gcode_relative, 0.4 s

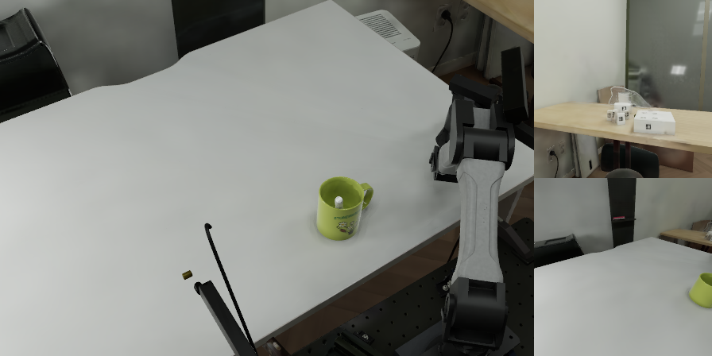R 417 -499 91, 31 -92 24, -95 -32 1, 69. Camera -238 510 994, 58 -37 -73, -54 -84 0

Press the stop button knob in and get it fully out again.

G91 G1 X0.1 Y0.1 Z-1.0 A0.2 B0.1 C0.1 S28.3
